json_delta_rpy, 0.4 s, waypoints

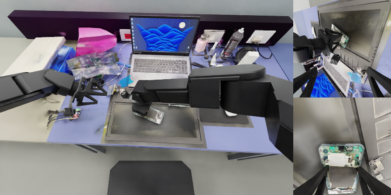R 490 38 27, -2 -7 -100, 92 -40 0, 55. L 484 220 159, 0 -76 -65, 0 65 -76, 89. Base. Camera 218 27 617, 50 0 -86, 0 -100 0

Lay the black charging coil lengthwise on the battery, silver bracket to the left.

{"right": {"position": {"x": 0.4, "y": -0.2, "z": 0.1}, "rotation": {"roll": -0.1, "pitch": 0.0, "yaw": 0.0}, "grip": 0.70}, "left": {"position": {"x": 0.1, "y": -0.2, "z": 0.2}, "grip": 0.90}}
